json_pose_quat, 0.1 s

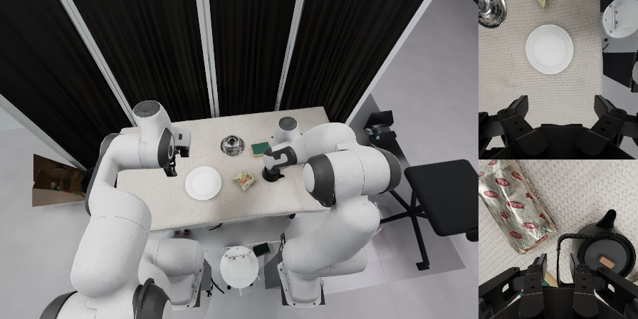R 495 -194 81, 12 -6 -99, -86 49 -13, 31. L 337 250 315, 3 -2 -100, -100 -2 -3, 85. Camera -108 32 1157, 48 -2 -88, -1 -100 2
{"right": {"position": [0.495, -0.194, 0.081], "rotation": [0.035, -0.500, 0.864, -0.057], "gripper": 0.031}, "left": {"position": [0.337, 0.250, 0.315], "rotation": [0.003, -0.715, 0.699, -0.017], "gripper": 0.085}}

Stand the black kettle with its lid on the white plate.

{"right": {"position": [0.496, -0.195, 0.082], "gripper": 0.000}}
